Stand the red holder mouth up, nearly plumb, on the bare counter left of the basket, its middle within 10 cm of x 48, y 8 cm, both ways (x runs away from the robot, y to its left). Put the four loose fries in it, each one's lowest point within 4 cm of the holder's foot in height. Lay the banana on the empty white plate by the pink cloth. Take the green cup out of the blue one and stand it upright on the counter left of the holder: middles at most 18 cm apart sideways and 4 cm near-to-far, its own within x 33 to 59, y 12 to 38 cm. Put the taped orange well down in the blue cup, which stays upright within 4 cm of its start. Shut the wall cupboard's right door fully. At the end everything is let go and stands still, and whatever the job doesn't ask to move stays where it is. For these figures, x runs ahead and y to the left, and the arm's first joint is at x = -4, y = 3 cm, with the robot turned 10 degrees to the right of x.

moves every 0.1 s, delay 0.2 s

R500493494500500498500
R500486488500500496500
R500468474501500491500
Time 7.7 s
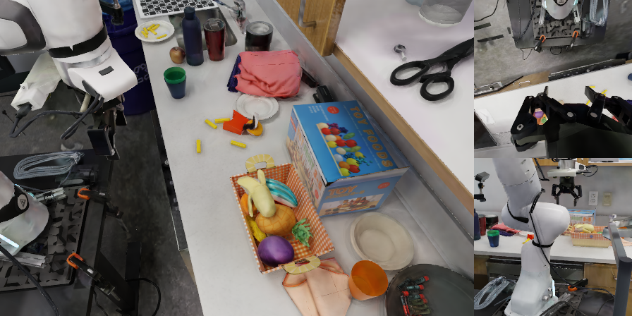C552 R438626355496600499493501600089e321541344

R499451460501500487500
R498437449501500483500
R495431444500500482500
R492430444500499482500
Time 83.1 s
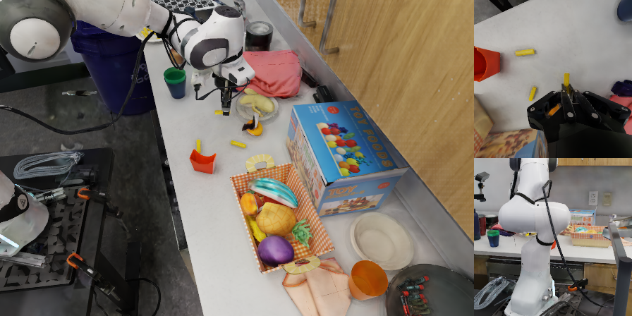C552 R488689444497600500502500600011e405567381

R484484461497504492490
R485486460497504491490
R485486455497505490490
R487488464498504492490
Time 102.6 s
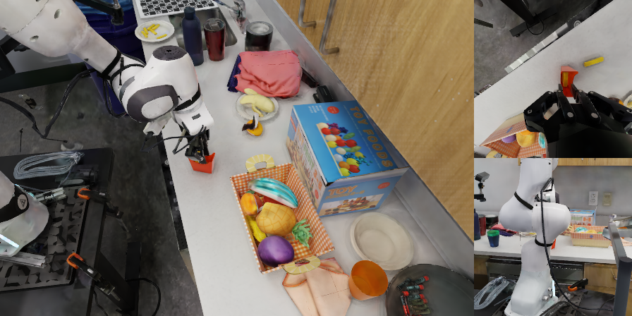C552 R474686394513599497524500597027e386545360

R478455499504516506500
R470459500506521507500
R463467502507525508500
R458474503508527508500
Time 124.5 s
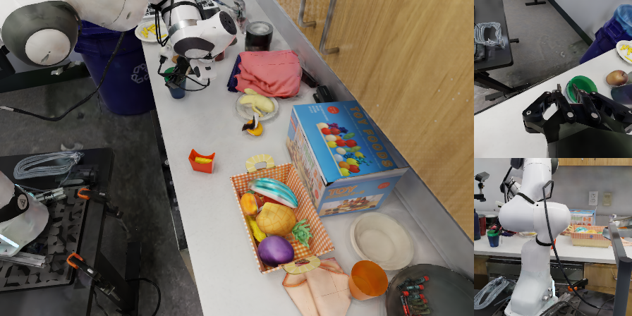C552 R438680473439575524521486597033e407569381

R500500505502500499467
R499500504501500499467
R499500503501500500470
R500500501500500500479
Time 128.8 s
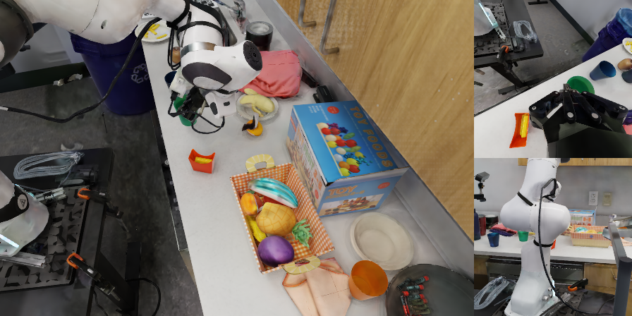C552 R455672427440575528523483596003e404558363

R507513489
R507511492
R506509494
R506508495
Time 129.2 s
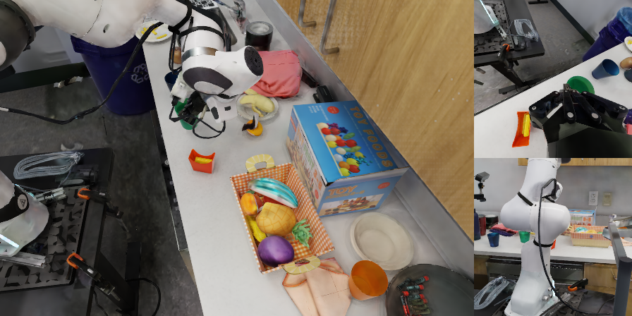C552 R455674425440575528523483596003e404558363

R505507496
R505507496
R505507496
R505506497
R505504499
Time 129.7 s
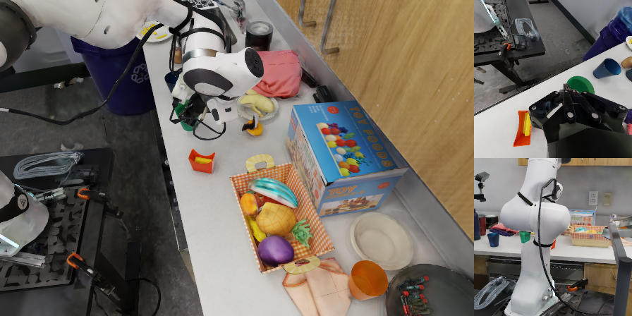C552 R455675424440575527523483596003e405558363

R505501501
R504499502
R502498502
R500498502
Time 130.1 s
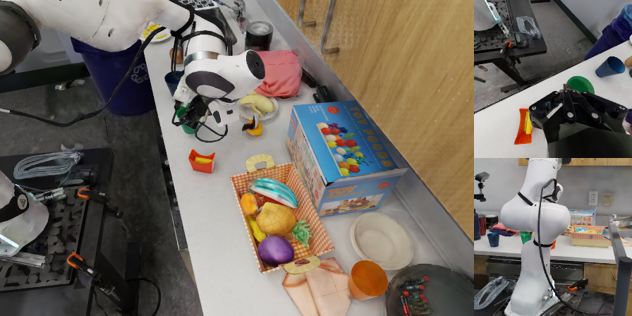C552 R457676424440576526522484596003e406559363

R498498501
R497498500
R497498499
R498498499
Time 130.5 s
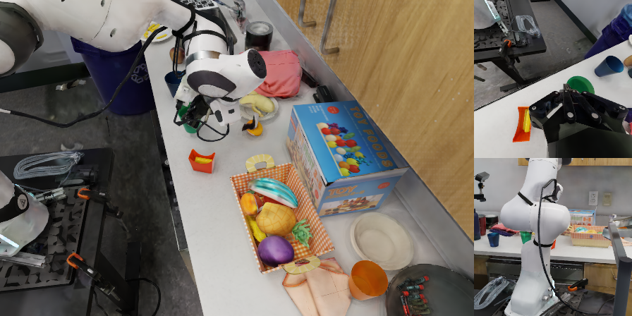C552 R457676424440576526522483596003e406560363

R498499499
hold
hold
hold
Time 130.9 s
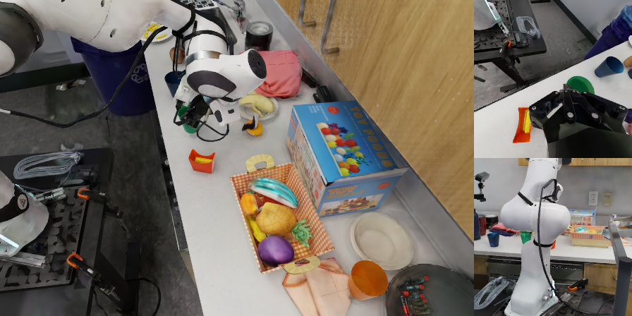C552 R457676424440575526522484596003e406560363

hold
R500504500
R500508500
R500516500
R501523500
R502523500
R503521501
R504515502
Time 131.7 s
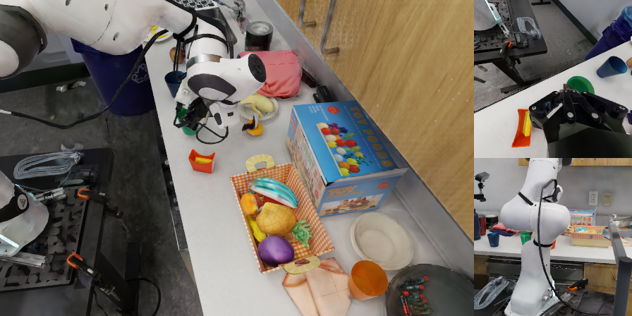C552 R456679424438574526522485596003e407561363

R505509502
R506506502501499497498
R506504502501499497498
R505504502501499497498
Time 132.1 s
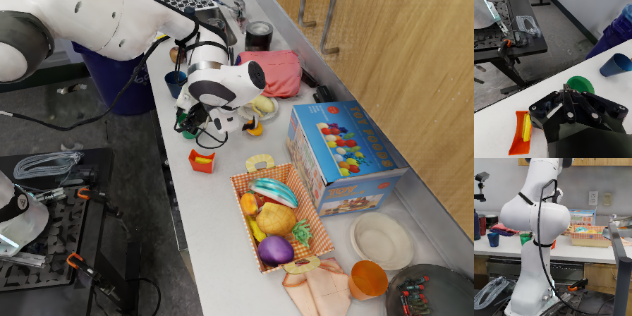C552 R455682424438574526522485596003e409563363

R504504502
R502504501501500499528
R501503501500500499528
R500502501500500500525
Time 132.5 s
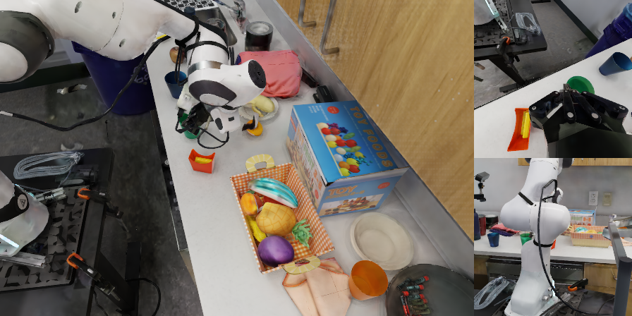C552 R457683424439575526522484596003e409563363

R499501500500500500517
R499500500500500500508
hold
hold
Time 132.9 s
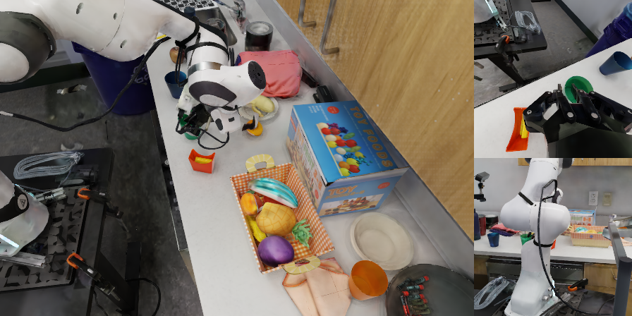C552 R457683424440575526521484596030e409563364

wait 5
R505492497
R510484495
R523479496498500497509
R533474498497500494509
R535475498495500493507
R538481502493501491516
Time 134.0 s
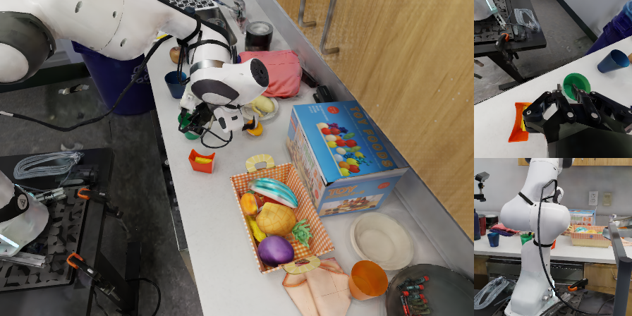C552 R461681424442577527521483596036e409563364

R540489505491502489516
R544495508490502487513
R534500507492502490500
R536504509492502490516
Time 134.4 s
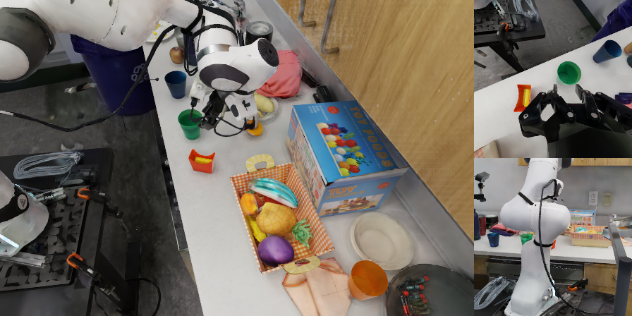C552 R473676424451584523520485597053e409563365

R541507508492503488516
R549508509491503486513
R538506508493503490500
R540506509493503489505
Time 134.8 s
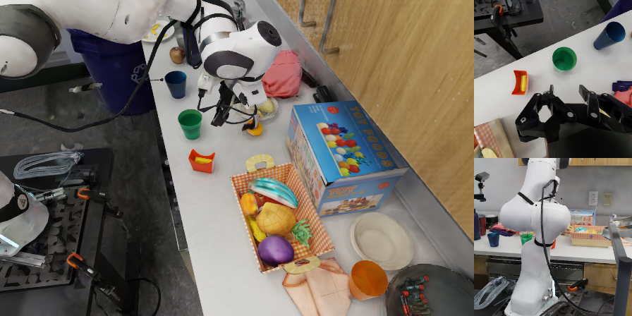C552 R483676427462591518519489598069e409565368

R543507509493503488505
R550508509492503486500
R539506508493503489500
R538507509493503490500
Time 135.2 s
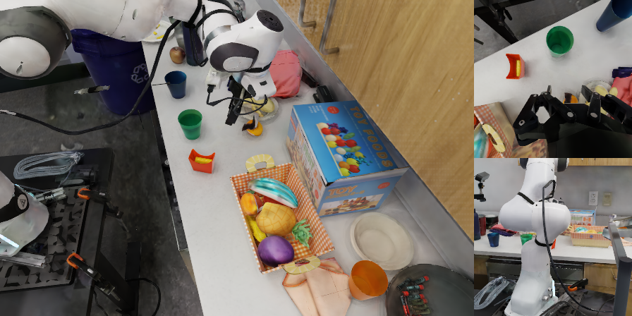C552 R494677429475596512518492598076e411568372

R537507508494503490500
R537507507494503490500
R534508506495503491500
R529507505495503492500
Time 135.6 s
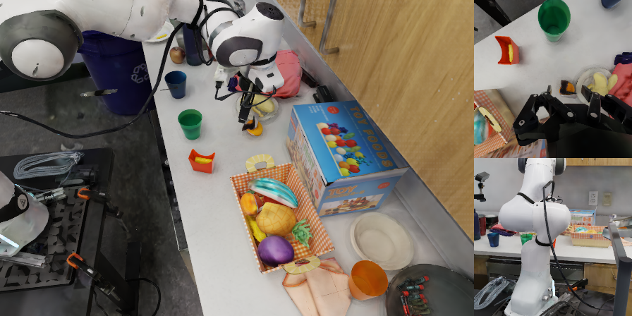C552 R504678432485599507519496598076e413573376

R524506503496503494500
R520505503497503495500
R518505502497503496500
R517504501497503496500
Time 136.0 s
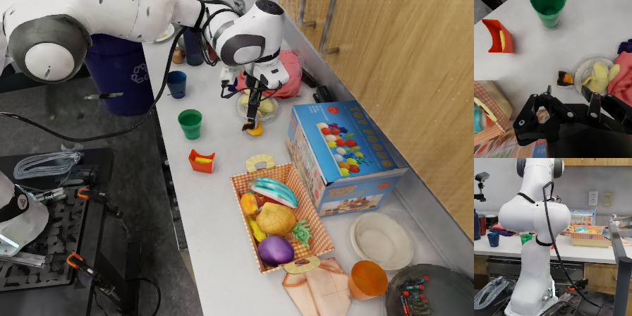C552 R511680433493600503519498598076e414576378

R516505501497503496500
R516505502497502496500
R515505502498502496500
R512504501498502497500
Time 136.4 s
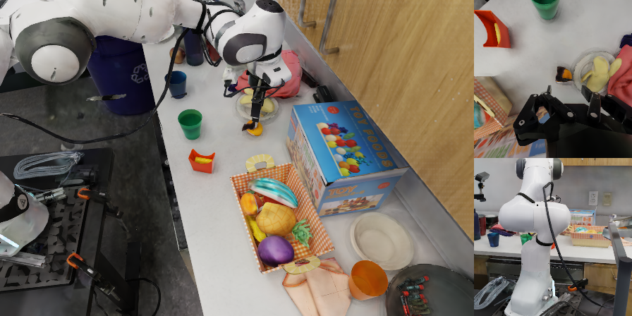C552 R514680434496600502520499598076e414578380

R509504500498503498500
R507503499499503499500
R506502498
R505502498
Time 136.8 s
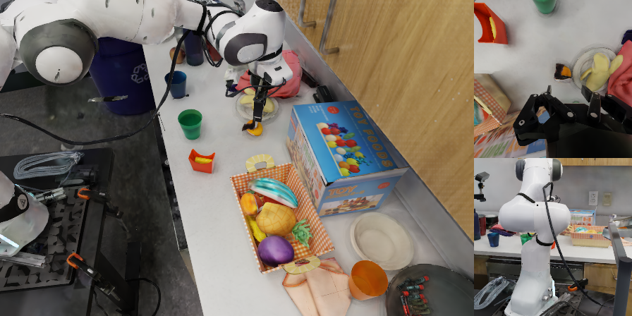C552 R516681435499600501520500598076e415580381

R505502498
R504502499
R503502499
R502501499
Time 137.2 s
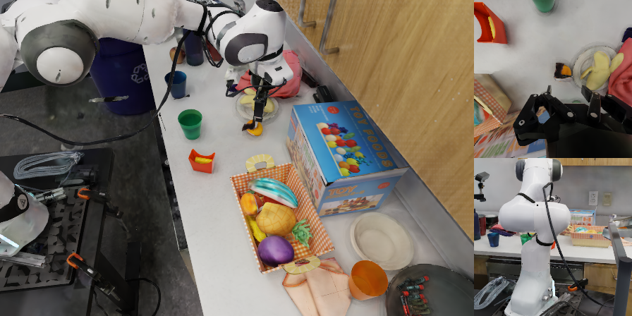C552 R517681434499600500521500598076e415580381

hold
hold
hold
hold
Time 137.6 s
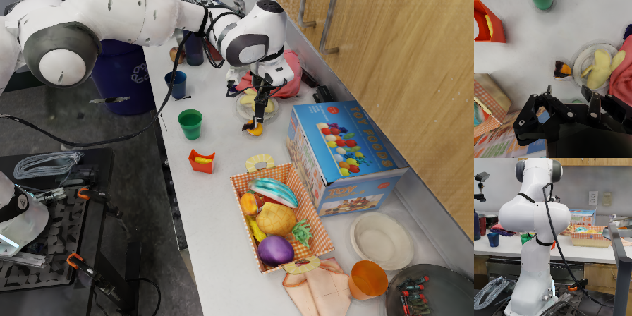C552 R518682434500600500522500598076e416581381

R498500499
R498500500
R498500500
R498500500
R498500500
R498500500
R498500500
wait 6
R495504501
R491508502
R483519504
R477528505
R481532504
